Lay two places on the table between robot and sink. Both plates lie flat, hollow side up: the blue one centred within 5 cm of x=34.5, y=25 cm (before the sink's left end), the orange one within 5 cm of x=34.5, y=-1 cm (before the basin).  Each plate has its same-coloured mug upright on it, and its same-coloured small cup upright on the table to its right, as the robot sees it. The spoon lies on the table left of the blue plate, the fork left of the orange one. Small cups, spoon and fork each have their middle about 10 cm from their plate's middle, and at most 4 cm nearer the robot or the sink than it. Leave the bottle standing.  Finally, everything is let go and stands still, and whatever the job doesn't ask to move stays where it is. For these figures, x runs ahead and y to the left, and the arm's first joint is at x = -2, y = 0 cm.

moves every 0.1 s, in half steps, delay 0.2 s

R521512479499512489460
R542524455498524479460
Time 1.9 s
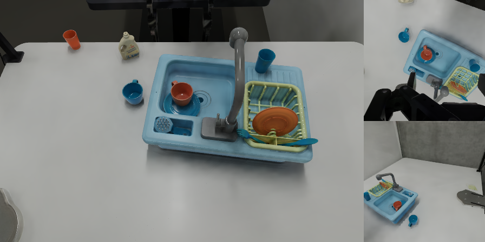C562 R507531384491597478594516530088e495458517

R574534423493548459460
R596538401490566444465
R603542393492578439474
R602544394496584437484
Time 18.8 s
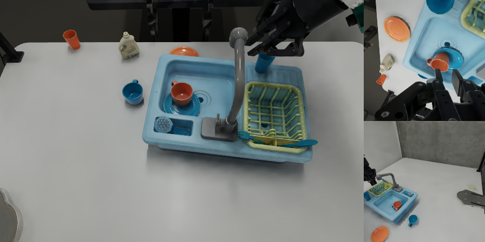C562 R535590338451586512521525405021e524464420

R526576353474550484500
R523574370478542486500
R524562404486532489500
R523552429490524489500
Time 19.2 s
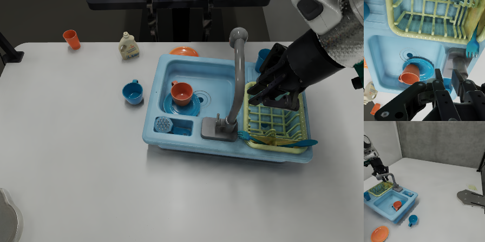C562 R536600315461592507496506400021e526477408

R523530460496516491500
R522514480498510492500
R521500494501508493500
R521494503504506494500
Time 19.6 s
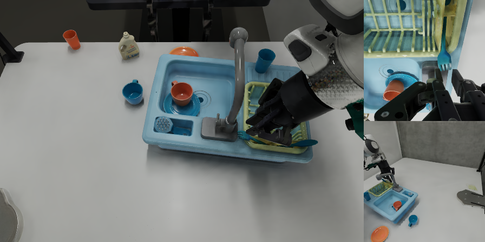C562 R536608304463593504486499401021e528488401

R521494505504506494500
R518496509505504493500
R513498509504504496500
R507498510
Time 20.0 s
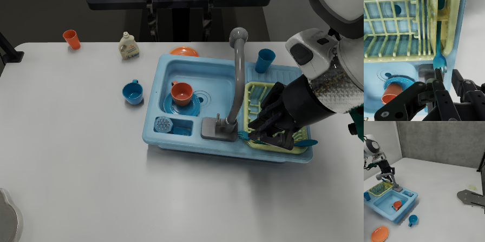C562 R537608303465594504484498401021e528489401

R504498509
R503498505
hold
hold
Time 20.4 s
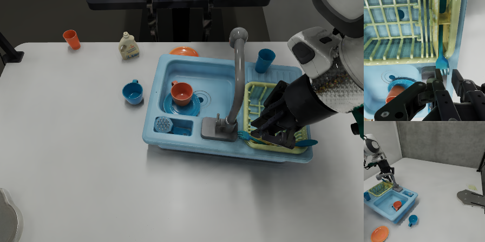C562 R538608304466594506482499402021e528489401

hold
hold
hold
R489514501500496500520
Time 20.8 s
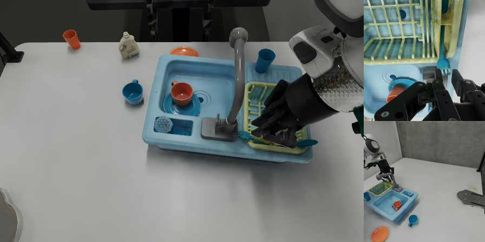C562 R539608304466594506483500402021e528489401

R479528502500492500520
R472540503500492500517
R470548502500492500508
R473546500497494499500
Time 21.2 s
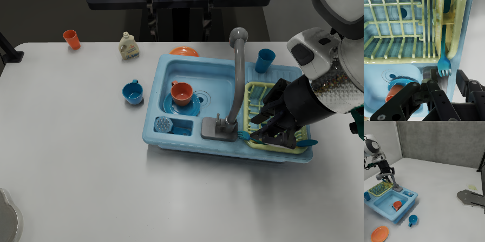C562 R538609304466594507484501401038e528490400

R478542500497494499500
R482532500
R484526499
R488516499
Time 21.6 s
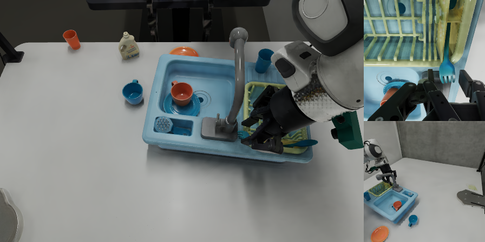C562 R535616305466594507486502401042e528492399

R490508498
R493504499
R493504499
R493504499
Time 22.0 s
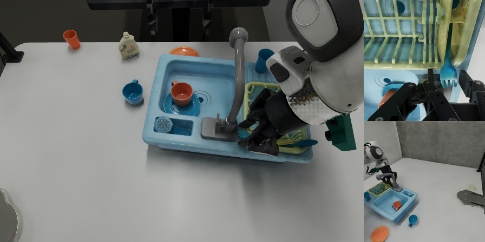C562 R534618305466594507487503401042e528493398

R493504504
R493504504
R493504504
R493504504
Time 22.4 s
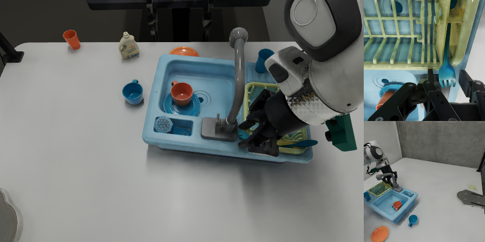C562 R534618304466594506487501401042e527493398

R494504505
R494504505
R494504505
R496504504
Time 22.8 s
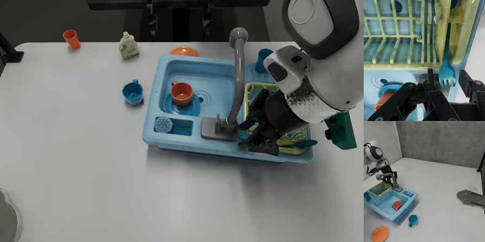C562 R534618304466594504489500401042e527492399

R498504505
R500504504
R500504504
R500504504
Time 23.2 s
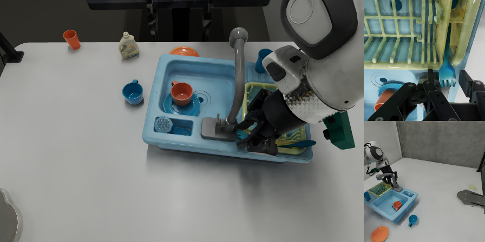C562 R533618304466594504489500401042e527492399

R500504504
R500504504
R500504504
R500504504
R500504504
R500504504500502500460
R500504504500502500460
R500504504500502500461
R500506500500502500471
R500506500500502500478
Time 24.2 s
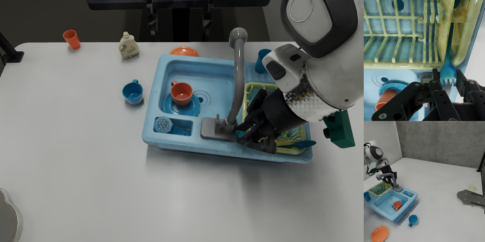C562 R533618304466594504489501401026e527492399

R500506500500502500478
R500506500500502500478
R500506500
R500506500
R500506500
R500506500
R500482500
R500456500
R500424500
R502392499
R504368503
R508356507
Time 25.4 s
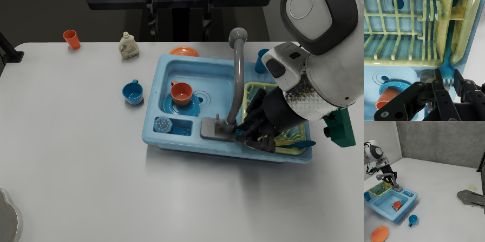C562 R532615304466594504488500401022e526490400

R521360543
R536368578
R552390624504492500490
R561404655506488499490
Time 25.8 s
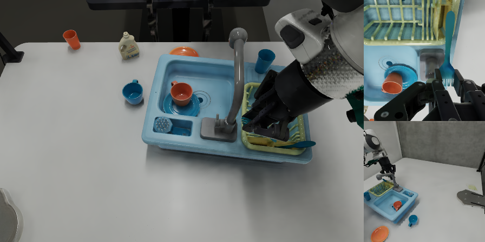C562 R533600304467594504488499401022e525481405

R560424676509474496490
R557438684509460491490
R549456685511446486490
R542468684514438482490
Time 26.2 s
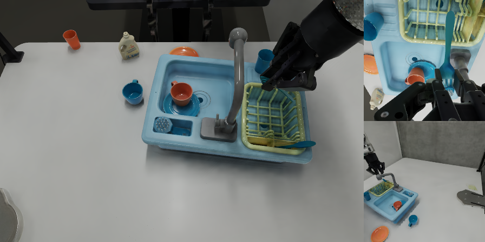C562 R542590323467594504497504400022e525467417

R532482683514430479490
R528494678514426479490
R518512672515422477490
R512528668517420476490
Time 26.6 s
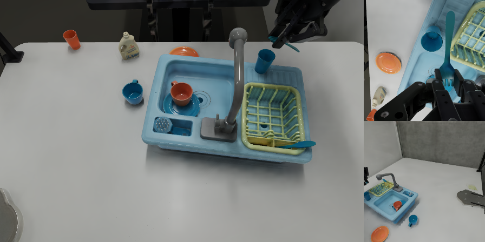C562 R549590350474596503529510405022e520455431

R497552653519420475490
R488568638519420475490
R467590605519422475490
R453606577519424475490
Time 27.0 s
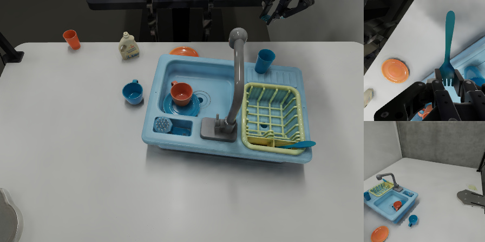C562 R550598375482598503567514427022e516449440

R435618532517426476490
R428630498518428478490
R420634459516434479490
R418636433517438480490
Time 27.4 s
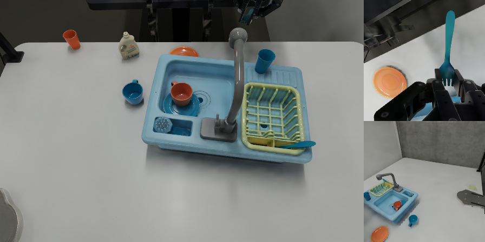C562 R541614390492599507592510462022e514452435

R432622417513450485490
R447606410510460488490
R472584420505472491490
R490568436502482495490
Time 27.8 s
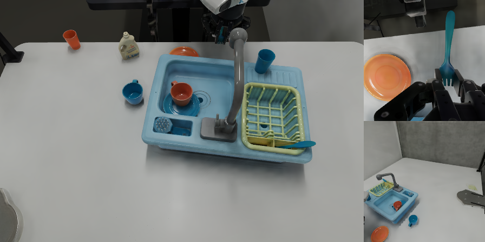C562 R527631387498599514600504492022e509463416

R504550449501490497490
R508538458500494500490
R507524461
R504516462
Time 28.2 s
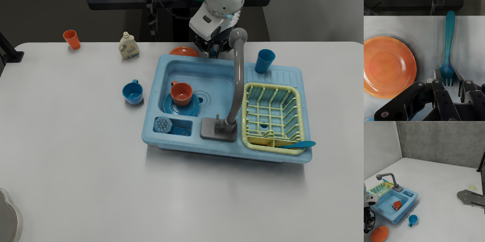C562 R524641383500599516600500501022e506472406

R502508463
R500506464
R500504464
R500504464
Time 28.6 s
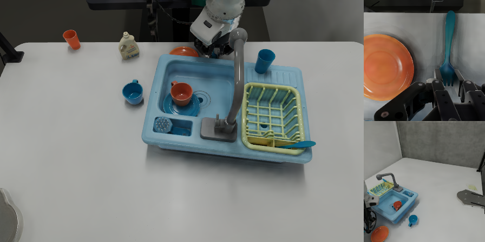C562 R524643382500599517600500502022e506474405

R499504471
R498504483
R495504494
R496502500
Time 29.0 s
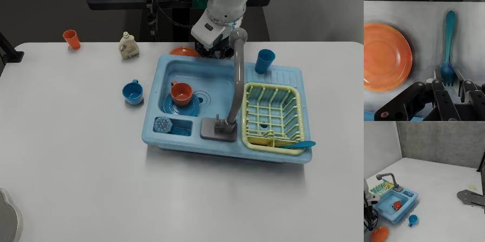C562 R525643378500599515600499502022e506474404

R495500503
R496500502
hold
hold
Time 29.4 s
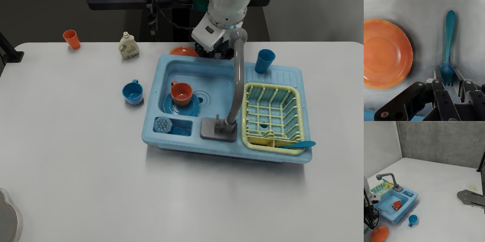C562 R525643378499599515600501502022e507475404

hold
hold
R501498502500500500540
R501498502500500500540
R501498502500500500540
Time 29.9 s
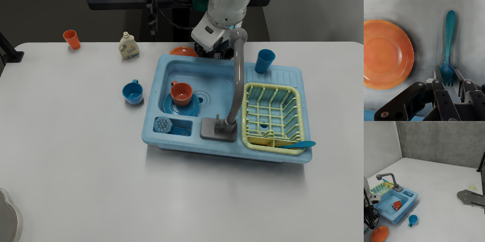C562 R524643378499599516600501502022e507475404

R501498502500500500540
R501474502500500500537
R499450503500500500529
R490402503499488498520
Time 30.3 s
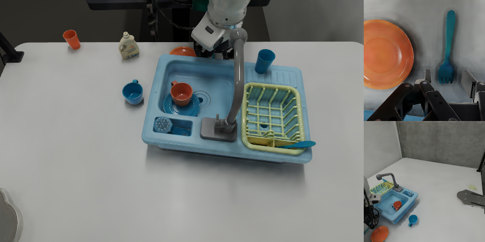C562 R525643378499599516600501502054e507474404

R482360504496474496511
R463328503493456495500
R445314498490444494500
R425324479488434495500
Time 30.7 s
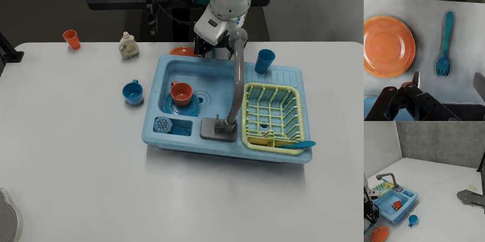C562 R525634376499599515599500510078e504468410

R415342459487428495500
R413390427488426495500
R418432402488424493500
R431484382489426492500
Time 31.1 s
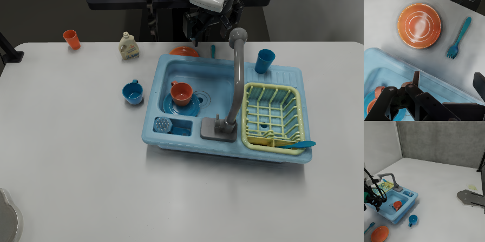C562 R515611370497600509590499543078e497454427

R443522366491428491500
R457550372494438492500
R468568382496448493500
R478570406499464494500
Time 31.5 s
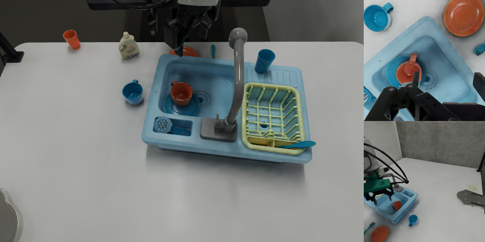C562 R504605354497600502569501573078e493453429

R488564426497474495500
R495542449498484496500
R497524466496490497500
R497508477496494497500
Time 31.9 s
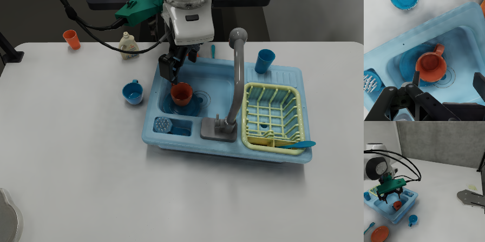C562 R500613343499600502554499584078e488461418

R497502481
R497498486
R496500488
R497500490
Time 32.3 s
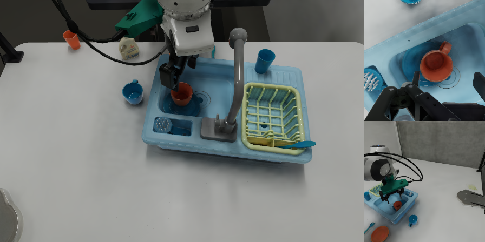C562 R500615340500600501552499586078e486464415

R499502494
R504502494
R505502497
R505502497
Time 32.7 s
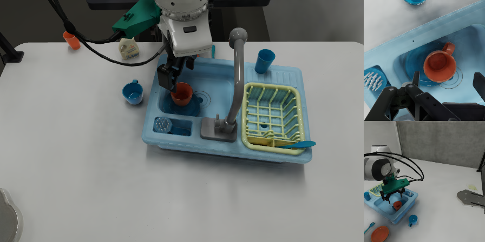C562 R499615339500600501551500586078e486464415

hold
hold
hold
hold
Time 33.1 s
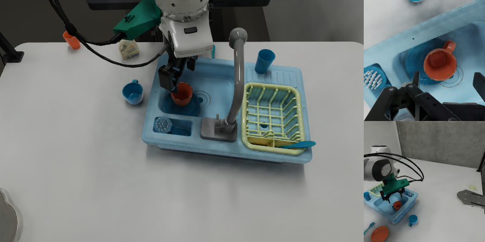C562 R500615339500600500551500586078e485465414

R500516500
R499532498
R499546498
R496556497
R496554496
R497550495
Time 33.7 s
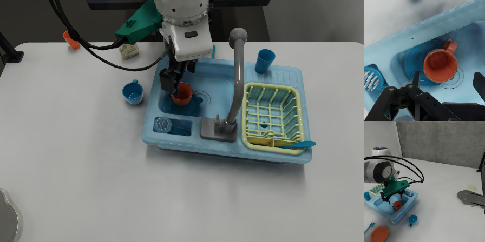C562 R500619339501600500550499587078e485467413

R499542494
R501538493498504505500
R500532496498504505500
R500530496500504504500
